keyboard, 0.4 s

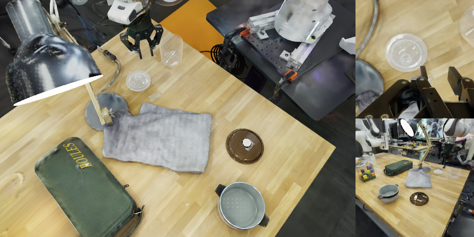R -108 665 582, 6 99 -13, 96 -3 29, 34. Camera 786, 0 89 45, 100 0 0

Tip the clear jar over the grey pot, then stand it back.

> d77 r19 w58 k12 q5 l4 x1
